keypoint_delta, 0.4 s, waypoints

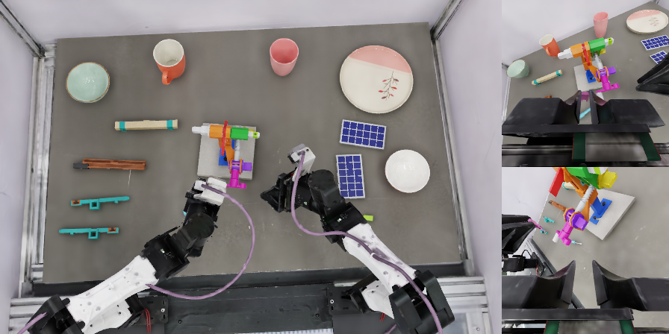R 44 1310 288, -74 47 48, 67 54 50, 34. L -105 1246 291, 22 32 92, 94 17 -28, 16. Camera 1441, 0 97 26, 100 0 0

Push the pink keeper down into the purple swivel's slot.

R500500500497497498503502503 L538490515459424526488435510
